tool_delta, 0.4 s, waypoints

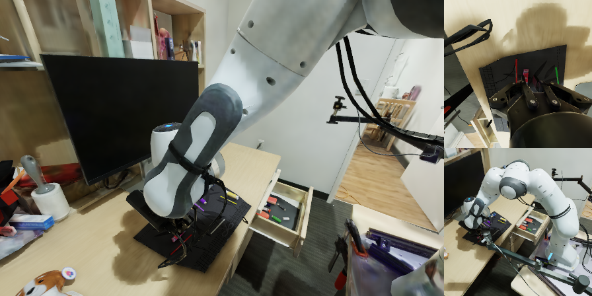R -115 485 377, -2 100 2, -80 -2 60, 27. Camera 526, 3 45 89, 100 -6 0

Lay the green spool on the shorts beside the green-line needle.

R360387472505503443501
